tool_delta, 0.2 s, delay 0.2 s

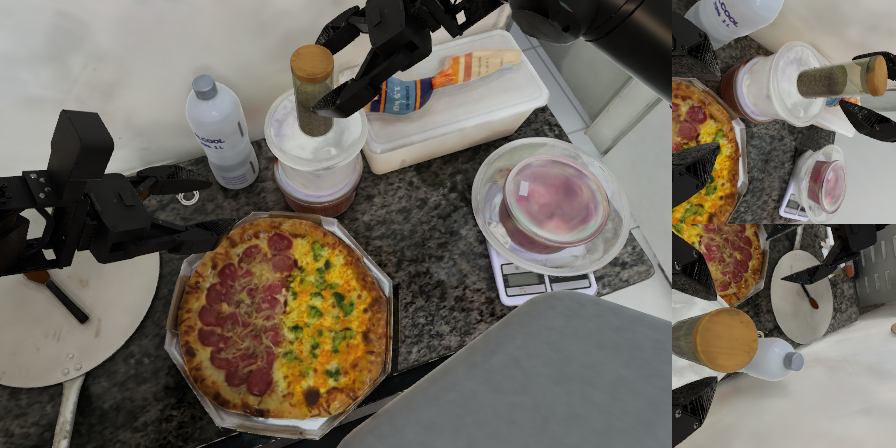R -31 482 417, -74 67 -5, -8 0 100, 76. L -150 536 273, 65 62 44, 56 -1 -83, 62. Camera 754, 0 91 41, 100 0 0

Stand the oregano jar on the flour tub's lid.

R500500476500500500501 L500500500500500500499
